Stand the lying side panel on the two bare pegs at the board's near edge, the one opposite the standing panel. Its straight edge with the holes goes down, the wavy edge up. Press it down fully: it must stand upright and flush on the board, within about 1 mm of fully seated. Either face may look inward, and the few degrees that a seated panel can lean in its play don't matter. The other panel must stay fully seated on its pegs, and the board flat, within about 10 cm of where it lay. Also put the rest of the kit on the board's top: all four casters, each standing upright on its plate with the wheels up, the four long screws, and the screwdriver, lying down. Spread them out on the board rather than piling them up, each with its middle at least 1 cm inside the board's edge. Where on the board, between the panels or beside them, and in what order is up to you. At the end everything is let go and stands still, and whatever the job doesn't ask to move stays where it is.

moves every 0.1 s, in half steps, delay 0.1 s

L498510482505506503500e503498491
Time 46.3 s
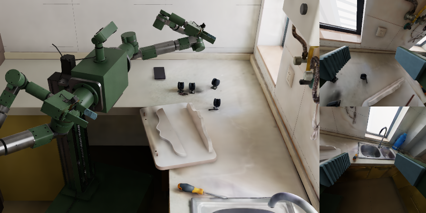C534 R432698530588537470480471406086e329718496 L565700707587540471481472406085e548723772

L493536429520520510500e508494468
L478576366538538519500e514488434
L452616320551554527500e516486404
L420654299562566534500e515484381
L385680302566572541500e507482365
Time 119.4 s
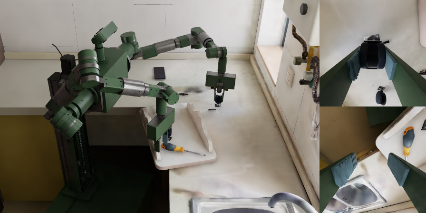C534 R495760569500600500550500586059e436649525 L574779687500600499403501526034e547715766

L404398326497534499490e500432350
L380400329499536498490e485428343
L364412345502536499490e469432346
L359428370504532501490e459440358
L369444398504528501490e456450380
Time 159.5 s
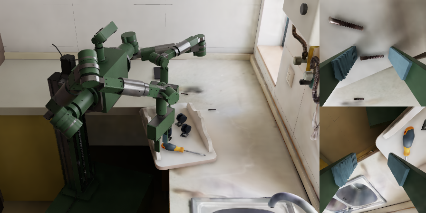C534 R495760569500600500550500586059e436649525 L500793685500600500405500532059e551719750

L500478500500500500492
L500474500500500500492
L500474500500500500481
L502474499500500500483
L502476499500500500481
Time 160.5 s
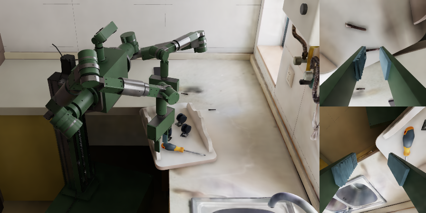C534 R495760569500600500550500586059e436649525 L500784685499600500405499532025e550713751

hold
L508500506499494498500e499498509
L532502521501474497500e497498541
L561504543501448497500e492500583
L581506566499428496500e481504620
L590508586499414496500e466506644
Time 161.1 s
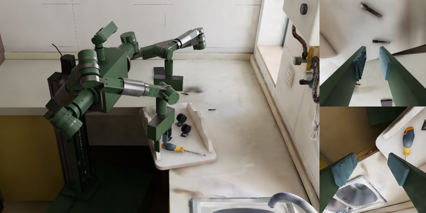C534 R495760569500600500550500586059e436649525 L508784691501600501400501505025e548713763

L590510605499404498500e451510656
L579514617498400501500e435516657
L565516619498402501500e423522648
L549518614498410501500e419524629
L531518599498422501500e422524606
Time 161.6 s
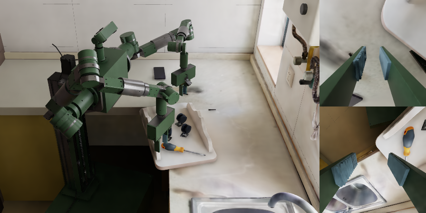C534 R495760569500600500550500586059e436649525 L529788719501600501434501425025e534716799

L517516576499442503500e436520579
L509510546499466503500e458512546
L504504518498486501500e481506519
L501500504
hold
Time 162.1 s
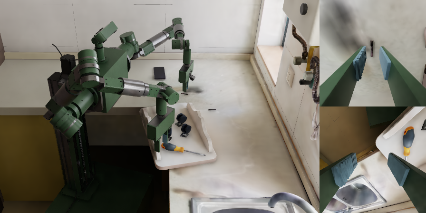C534 R495760569500600500550500586059e436649525 L532791733500600500465500406025e522720815

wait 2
L501506502
L499514503500502500500
L499520503
L498520501500502500500
L498512501
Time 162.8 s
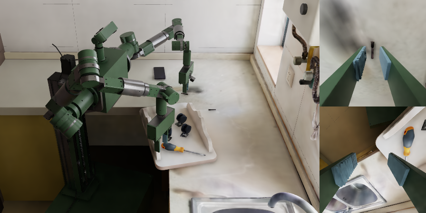C534 R495760569500600500550500586059e436649525 L532793733500600500465500406025e522721815

L500512500
L500516500
L499514503
L501512502
L500512500
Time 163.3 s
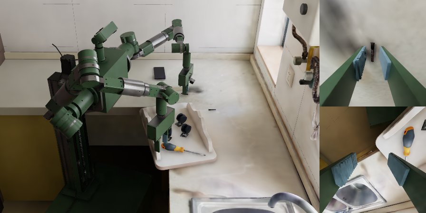C534 R495760569500600500550500586059e436649525 L532797734500600500464500407025e522723816

L500512500e502518499
L500508500500502500475e502516499
L496504501501502502475
L498500501501500502491
L500500500500500500494
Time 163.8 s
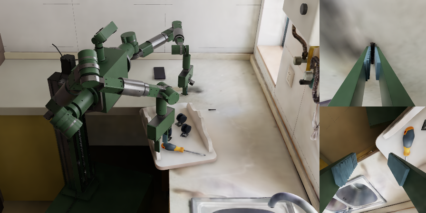C534 R495760569500600500550500586059e436649525 L532799734500600500463500407007e522725816

L500500500500500500494
L500500500500500500494
L500490500
L500480500
L502476499
L502476499
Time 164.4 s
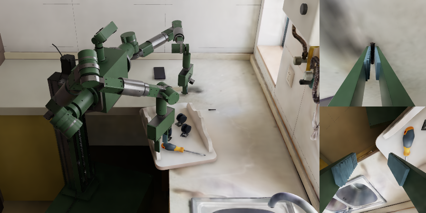C534 R495760569500600500550500586059e436649525 L532797734499600500464500407007e522724816

L500486500
L500496500
hold
hold
L503494489e511496490
L512478460e536484463
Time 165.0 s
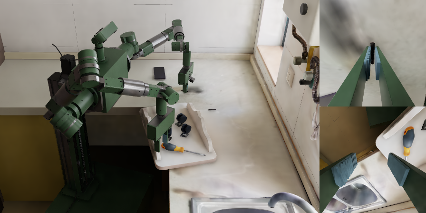C534 R495760569500600500550500586059e436649525 L532794733500600500463500407007e523722813

L518460422499500498494e564470426
L515444387e581460390
L500434363499500498494e585450364
L480430353e576446348
L463432358e560448345
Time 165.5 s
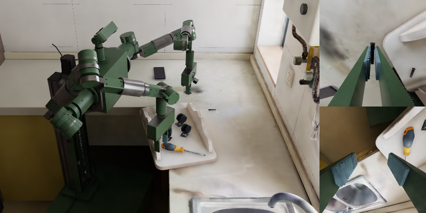C534 R495760569500600500550500586059e436649525 L534781707501600500465500406007e539714790

L452442375500504500494e541454358
L453456404501504502494e523464385
L466474444e512478429
L487490479e503492472
L497498497
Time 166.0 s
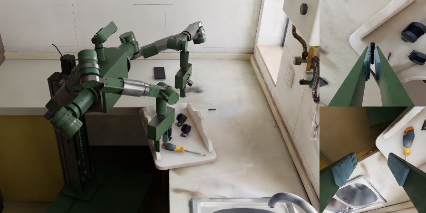C534 R495760569500600500550500586059e436649525 L525769683500600500464500407007e547705761

hold
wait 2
L493542479e508518474
L471618444e519554430
L458632443e518566420
L471568472e509536457
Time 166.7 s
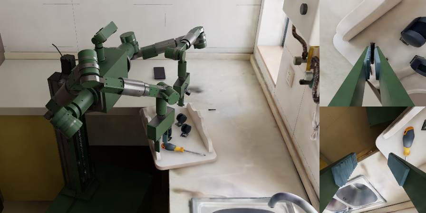C534 R495760569500600500550500586059e436649525 L521784676500600500464500407007e549710755

L494514494
hold
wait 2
L500508500
L500516500
L498512501
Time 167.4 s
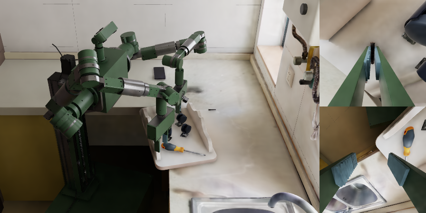C534 R495760569500600500550500586059e436649525 L519790673500600500463500407007e550714750

L498512501
L500514500
L500512500
L500506500500500500518
L500502500500500500518
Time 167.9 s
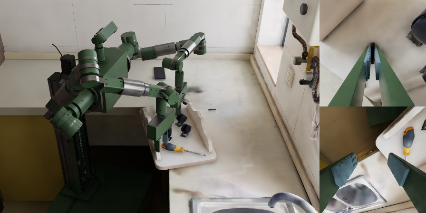C534 R495760569500600500550500586059e436649525 L519793673500600500464500407011e550716750

L500500500500500500509
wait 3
L500494500
L500486500
L502480499
L500478500
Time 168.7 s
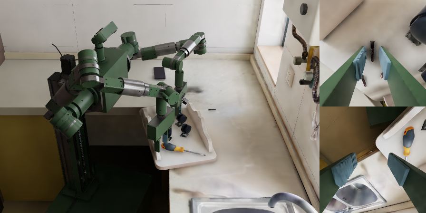C534 R495760569500600500550500586059e436649525 L518791674500600500464500407024e550716750

L500480500
L500482500
L500490500
L500496500
hold
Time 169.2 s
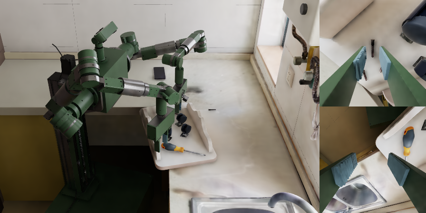C534 R495760569500600500550500586059e436649525 L518787674500600500464500407024e550712750

hold
L516464499502498499500e496480501
L542382499502490499500e488434508
L544318500499488498500e480404515
L522344503498492501500e479420511
L505428503e489464506
